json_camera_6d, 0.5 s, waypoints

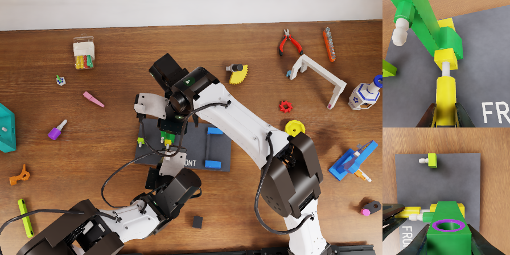R -67 -10 841, -34 31 89, 10 -93 36, 28. L -71 94 896, -9 -52 85, 96 18 20, 16. Camera 906, 1 -36 -93
{"right": {"position": [-0.067, -0.010, 0.841], "rotation": [-0.935, -0.211, -0.286, 0.097, -0.926, 0.365], "gripper": 0.028}, "left": {"position": [-0.071, 0.094, 0.896], "rotation": [0.256, -0.839, -0.481, 0.963, 0.177, 0.204], "gripper": 0.016}}

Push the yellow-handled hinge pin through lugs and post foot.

{"right": {"position": [-0.067, -0.010, 0.842], "rotation": [-0.935, -0.211, -0.286, 0.097, -0.926, 0.365], "gripper": 0.014}, "left": {"position": [-0.067, 0.074, 0.898], "rotation": [0.245, -0.833, -0.496, 0.966, 0.164, 0.201], "gripper": 0.001}}
